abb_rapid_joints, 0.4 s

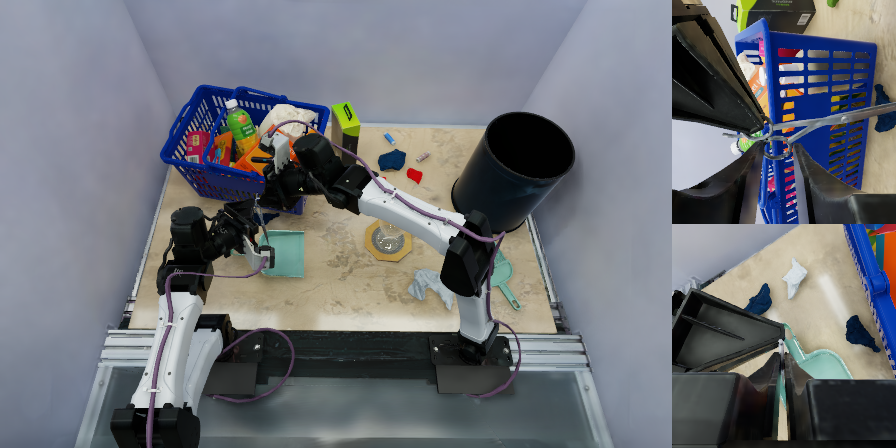R joints 54 115 106 -18 -21 11, 282 200 248, 19 88 -43, 87 -35 -34, 4. L joints 1 37 31 -18 40 98, 271 229 228, 71 -62 -33, -33 11 -94, 26. Camera -173 47 961, 49 -2 -87, 1 -100 2
T_ROB_R: MoveAbsJ [54.1,115.4,106.4,-18.3,-21.1,10.5], vmax, fine, tool0;
T_ROB_R: g_MoveTo 4.3;
T_ROB_L: MoveAbsJ [1.3,36.7,30.7,-18.2,40.0,98.4], vmax, fine, tool0;
T_ROB_L: g_MoveTo 25.6;

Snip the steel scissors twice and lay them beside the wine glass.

T_ROB_R: MoveAbsJ [53.8,105.4,86.1,2.8,-19.3,14.2], vmax, fine, tool0;
T_ROB_R: g_MoveTo 0.0;
T_ROB_L: MoveAbsJ [5.3,34.1,25.2,-6.5,44.2,73.3], vmax, fine, tool0;
T_ROB_L: g_MoveTo 0.0;
